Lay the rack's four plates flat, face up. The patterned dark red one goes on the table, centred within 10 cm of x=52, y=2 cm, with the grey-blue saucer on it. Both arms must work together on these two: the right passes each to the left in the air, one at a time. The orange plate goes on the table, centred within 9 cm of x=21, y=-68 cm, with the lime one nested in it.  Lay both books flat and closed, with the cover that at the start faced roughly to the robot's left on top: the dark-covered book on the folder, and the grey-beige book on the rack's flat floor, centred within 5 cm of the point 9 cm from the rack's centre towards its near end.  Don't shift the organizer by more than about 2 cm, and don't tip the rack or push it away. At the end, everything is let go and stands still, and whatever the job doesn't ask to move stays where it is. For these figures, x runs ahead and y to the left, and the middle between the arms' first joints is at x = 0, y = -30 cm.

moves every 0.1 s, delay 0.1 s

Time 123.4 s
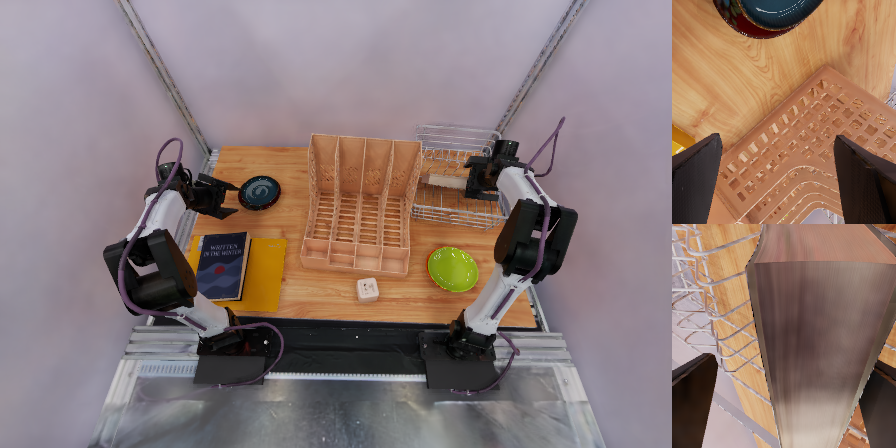C559 R607685399519581555487557419081 L420676379527576559531435569060

R498545471471509493500
R499534472474507494500
R499522474478506495500
R501500476482505496500
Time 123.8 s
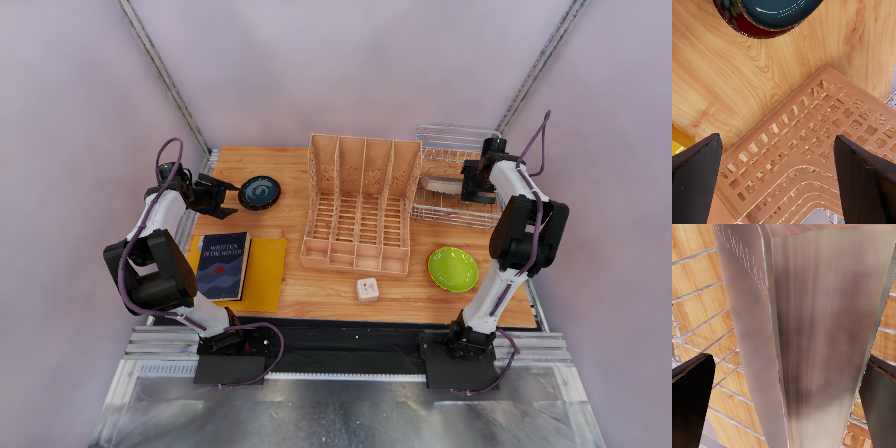C559 R606688396525587541485546412082 L420676379527576559531435569060

R502482477485504497500
R501465478487503498500
R500455476487502498500
R498461472486502499500
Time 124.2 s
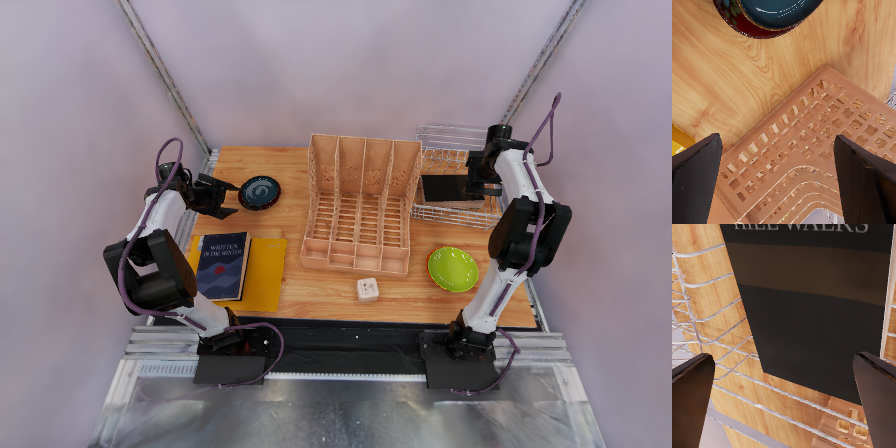C559 R606673396528587541485546413082 L420676379527576559531435569060

R498468470485502499500
R498488469483502500500
R499502470482502500500
R499519475481502500500
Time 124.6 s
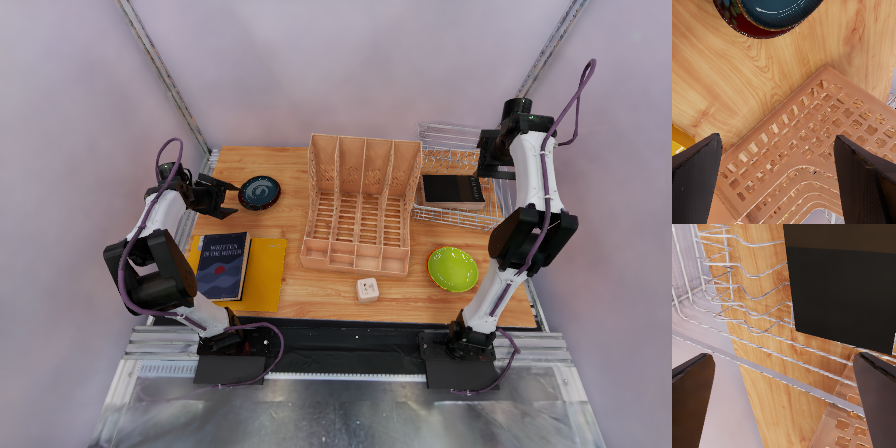C559 R606654394529585544485549414082 L420676379527576559531435569060

R501530479481502500500
R501535483482502500500
R502537486483502500500
R502535489484502500500
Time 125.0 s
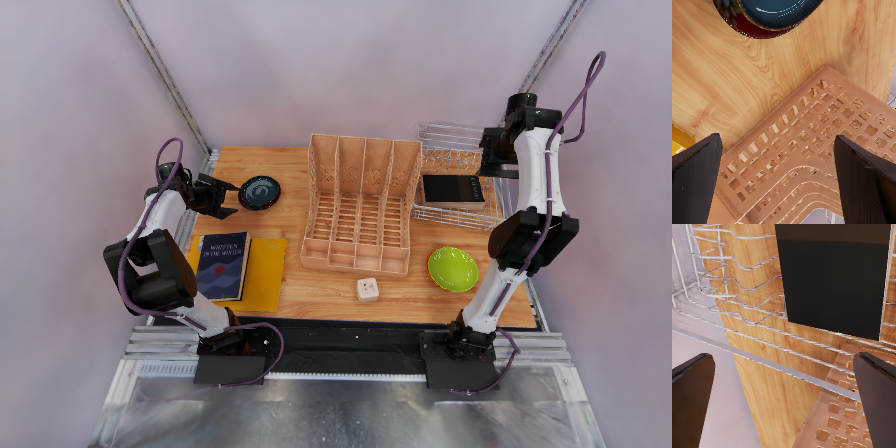C559 R605653391528587541485546413082 L420676379527576559531435569060

R503534490485502500500
R502531491487502500500
R501522491490501500500
R499510493494501500500
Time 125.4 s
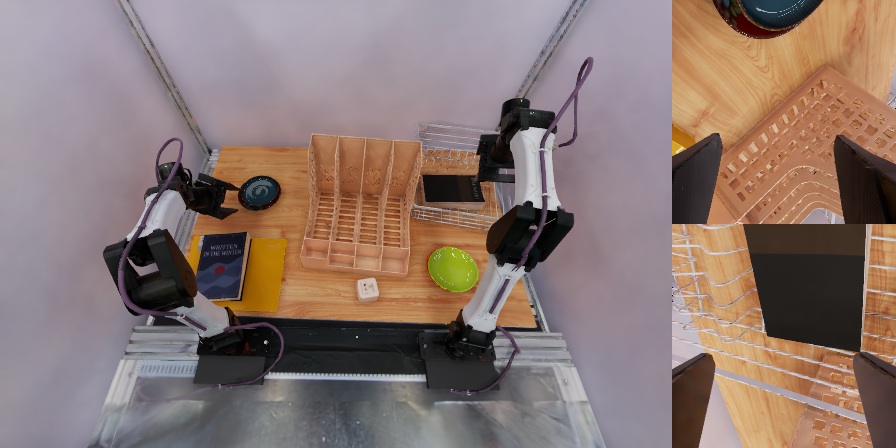C559 R606660390529591531483537409082 L420676379527576559531435569060

R499504495497500500500
R499503498
hold
hold
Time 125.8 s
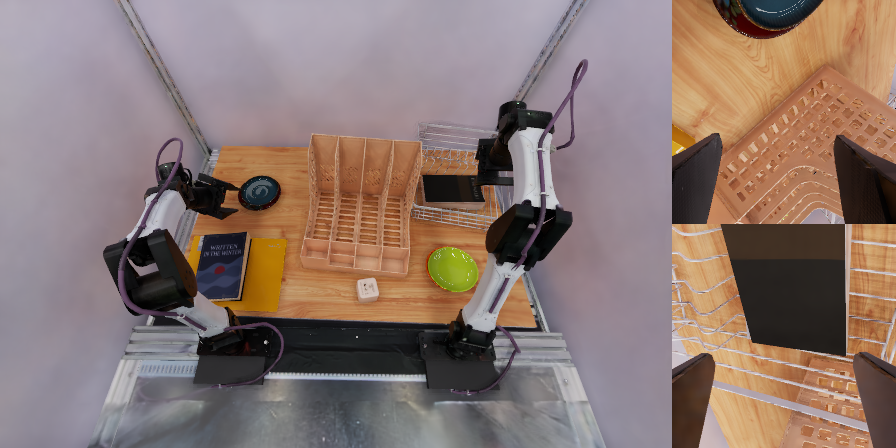C559 R606661388529591528483534407082 L420676379527576559531435569060

hold
hold
hold
hold
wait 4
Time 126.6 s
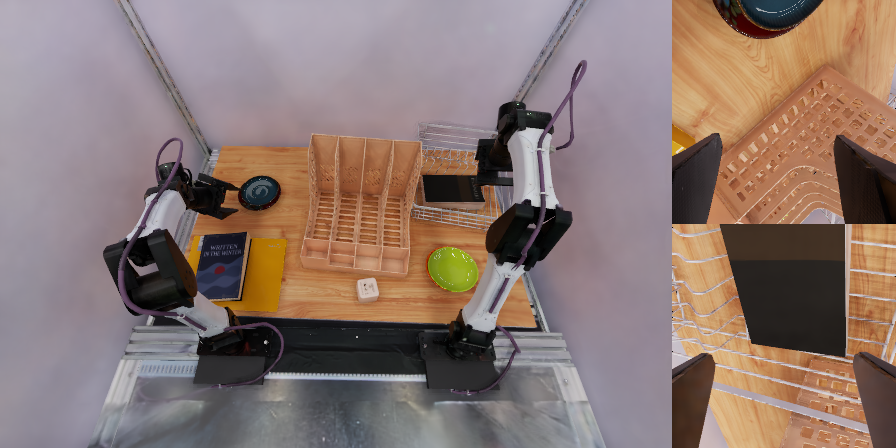C559 R606662389529591528483534408082 L420676379527576559531435569060

hold
hold
hold
hold
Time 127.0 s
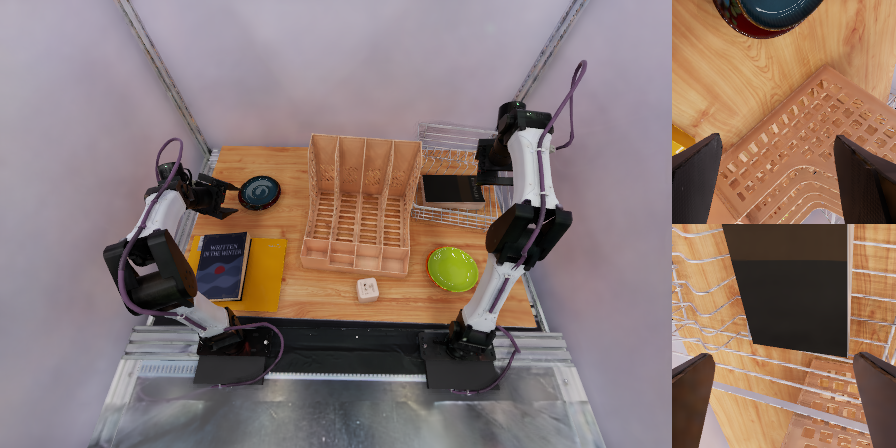C559 R606661389529591529483534408082 L420676379527576559531435569060

done
